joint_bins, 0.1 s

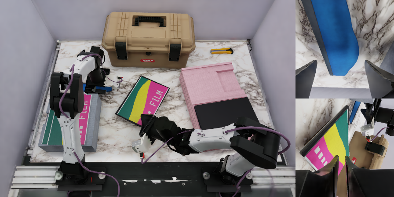R joints 65 89 32 30 6 -88, 220 44 108, 46 76 -46, 24 39 89, 13. L joints -6 127 96 -56 1 88, 436 301 25, 6 0 -100, -100 7 -6, 85. Camera -156 25 960, 49 0 -87, 0 -100 0

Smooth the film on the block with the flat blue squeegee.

128 132 129 131 128 128 5 128 128 128 128 128 128 255
